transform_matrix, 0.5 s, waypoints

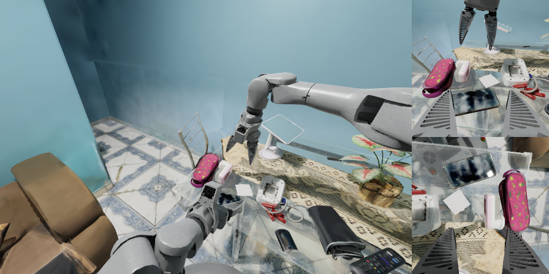R 499 -137 148, 18 8 -98, 55 82 17, 109. L 306 -54 103, 78 -41 -47, -47 -88 0, 119. Base. Camera -119 24 604, 87 -1 -50, -1 -100 1
right matrix: -0.813 0.553 0.182 0.499 0.573 0.815 0.084 -0.137 -0.102 0.172 -0.980 0.148; gripper: 0.109
left matrix: 0.411 -0.470 0.781 0.306 -0.222 -0.882 -0.415 -0.054 0.884 -0.003 -0.467 0.103; gripper: 0.119
base: 0.000 0.000 0.000

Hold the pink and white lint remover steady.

right matrix: -0.813 0.553 0.184 0.499 0.573 0.815 0.084 -0.137 -0.103 0.174 -0.979 0.148
left matrix: 0.411 -0.471 0.781 0.306 -0.224 -0.882 -0.414 -0.054 0.884 -0.004 -0.468 0.103
base: 0.025 0.005 0.027
